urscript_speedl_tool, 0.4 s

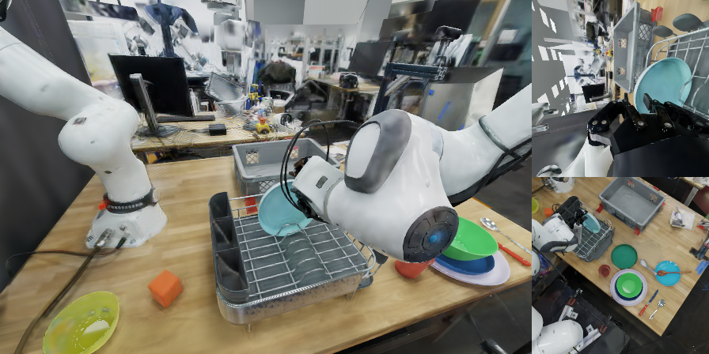R 78 302 451, -28 39 88, 12 92 -37, 40. Camera 528, 1 54 84, 100 -2 0

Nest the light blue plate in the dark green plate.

speedl(in_tool([-0.001, 0.001, -0.002, 0.00, 0.00, 0.00]), a=5)
rq_move(137)
